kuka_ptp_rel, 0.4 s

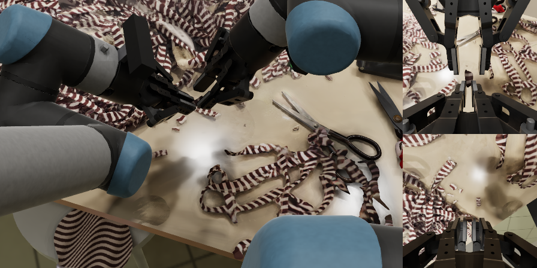R joints -169 -53 75 -100 -57 68, 613 134 133, -28 50 -82, -88 -48 0, 27. L joints -187 -65 119 -175 -125 44, 595 167 111, 34 -62 -71, -88 -48 0, 8. Camera 163 -2 768, 50 16 -85, 31 -95 0

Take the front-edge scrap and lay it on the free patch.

R: PTP_REL {A1 0.12, A2 0.11, A3 0.19, A4 -0.38, A5 0.02, A6 0.14}
R: GRIP(27.5)
L: GRIP(0.0)
